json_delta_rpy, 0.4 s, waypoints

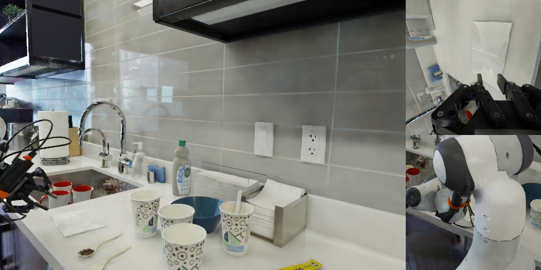R 369 388 82, 76 8 -64, -65 8 -76, 31. Camera 121 -454 365, 73 68 -10, 68 -73 2

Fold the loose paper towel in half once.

{"arm": {"position": {"x": -6.6, "y": -7.2, "z": 28.9}, "rotation": {"roll": -0.3, "pitch": -0.7, "yaw": 0.8}}}
